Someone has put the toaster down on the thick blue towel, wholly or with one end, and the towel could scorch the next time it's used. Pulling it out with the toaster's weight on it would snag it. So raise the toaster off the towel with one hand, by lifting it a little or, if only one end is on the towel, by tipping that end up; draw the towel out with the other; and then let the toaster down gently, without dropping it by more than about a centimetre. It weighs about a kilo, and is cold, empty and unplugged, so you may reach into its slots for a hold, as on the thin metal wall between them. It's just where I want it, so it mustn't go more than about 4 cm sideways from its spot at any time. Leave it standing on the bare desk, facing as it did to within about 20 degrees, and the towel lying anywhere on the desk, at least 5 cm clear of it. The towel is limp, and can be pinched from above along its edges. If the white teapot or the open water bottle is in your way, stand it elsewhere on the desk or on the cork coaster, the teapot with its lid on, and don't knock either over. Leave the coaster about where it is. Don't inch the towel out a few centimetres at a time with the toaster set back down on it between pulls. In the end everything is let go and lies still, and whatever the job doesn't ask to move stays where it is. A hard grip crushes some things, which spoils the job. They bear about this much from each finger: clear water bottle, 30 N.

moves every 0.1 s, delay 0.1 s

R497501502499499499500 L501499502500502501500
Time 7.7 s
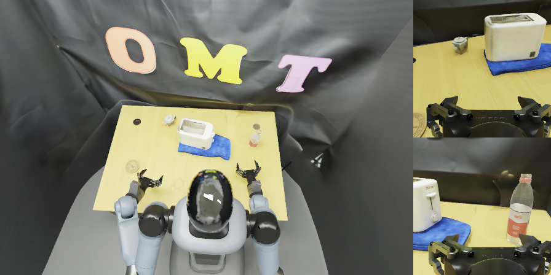C561 R554818387490530595599498511103e565793225 L422813366528556578593504464103e425783221

R494503504498498499500 L502498505499503501500
R488504508497494498489e530503514 L504496512498507503491e459495512
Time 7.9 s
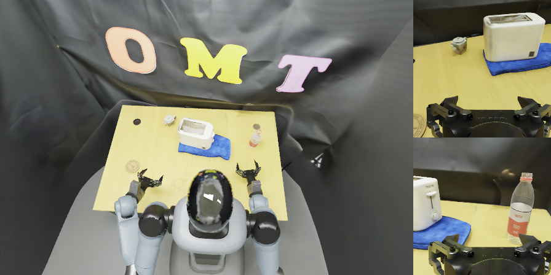C561 R554819388489531594599498512103e567793226 L422813367529557577592504462103e421782222

R484506510496492497490e539504520 L507494517498511504490e445493520
R482507512494489494484 L509493521497514506483
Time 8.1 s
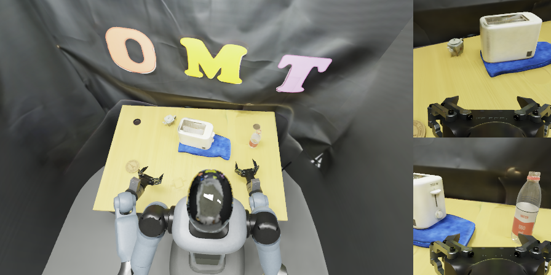C561 R551820390484534593598496518095e573794230 L423811370533559574589507455096e411782227

R478508512492487494489 L510491524497515507488
R480504513493487494486 L511488528498516507483
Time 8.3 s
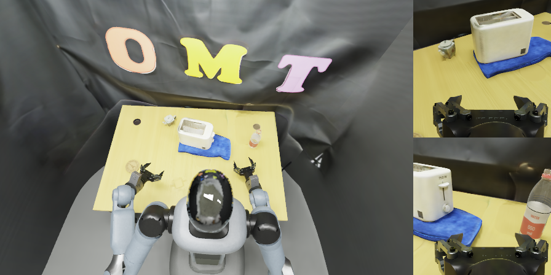C561 R546822392477541588596493528086e580796236 L426810375538562568583510445086e399781235

R481504511493487494490 L511489528497516507488e435477555
R483504510493487494488 L510490529496516507483e433461559
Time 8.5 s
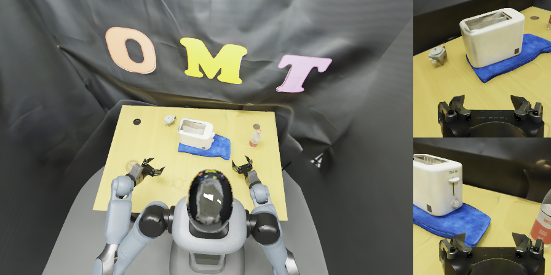C561 R542823394471547583592490537079e586797243 L429807381543565562575512435077e385776247

R484504509493486494492 L509491528496516508488
R485504509493486494489e538494545 L508491529496516508483
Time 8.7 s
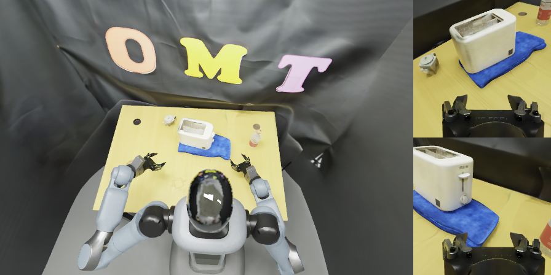C561 R538824395465552577587489547072e592797251 L431805386546570555566514426067e373768259

R486504509493487493493e565470558 L509490530497516507488
R487504508493487493491 L508490532497515507482
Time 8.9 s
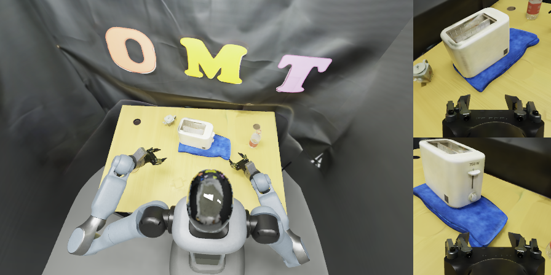C561 R535825397461556573584489554068e600795259 L433803391549572549558515420060e367760270

R490505507493486491494 L508491532496515508487e475359578
R490504507492486492500e548444568 L505490533497514509482e502317586
